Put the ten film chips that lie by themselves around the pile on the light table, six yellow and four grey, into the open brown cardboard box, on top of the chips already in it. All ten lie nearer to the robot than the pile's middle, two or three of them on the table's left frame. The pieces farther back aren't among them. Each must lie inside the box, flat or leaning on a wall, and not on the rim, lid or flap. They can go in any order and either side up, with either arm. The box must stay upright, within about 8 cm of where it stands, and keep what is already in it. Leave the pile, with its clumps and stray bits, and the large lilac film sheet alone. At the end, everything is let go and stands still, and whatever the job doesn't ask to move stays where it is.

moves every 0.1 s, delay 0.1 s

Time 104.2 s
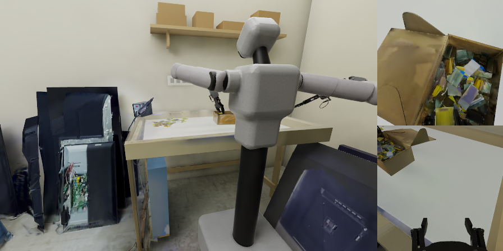C515 R700543537446558560574500567070e705512424 L568560562542589519543499410037e491486486

L500499500500500500520
L498493499500500500514
L496487497
L492477497
L489471496
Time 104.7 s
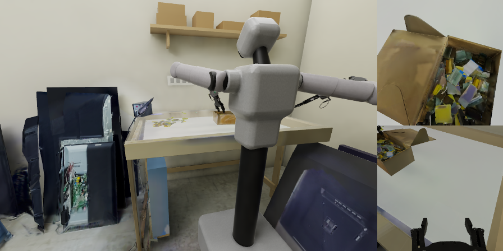C515 R700543537446558560574500567070e705512424 L567556561542589519543499410055e490483485

L489471496
L490474497
L493482498
L495489499
L497496499e501492497
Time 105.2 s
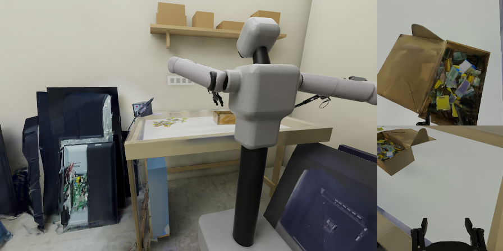C515 R700543537446558560574500567070e705512424 L563545560542589519543499410055e488478481

L499499499e502493499
hold
hold
hold
hold
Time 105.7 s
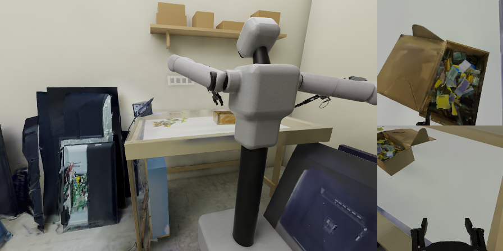C515 R700543537446558560574500567070e705512424 L563544559542589519543499410055e488476481

hold
hold
hold
hold
hold
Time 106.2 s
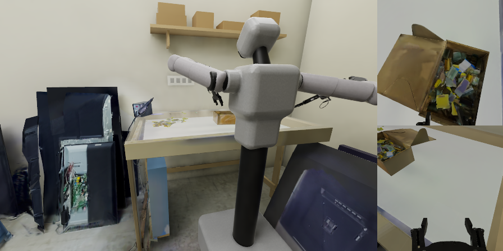C515 R700543537446558560574500567070e705512424 L563544559542589519543499410055e488476481

hold
hold
hold
hold
hold
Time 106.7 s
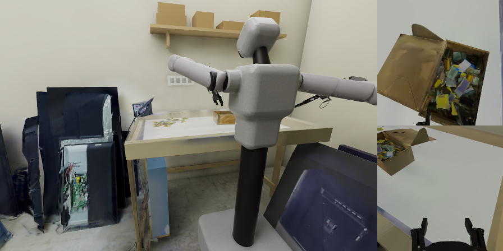C515 R700543537446558560574500567070e705512424 L563544559542589519543499410055e488476481

done
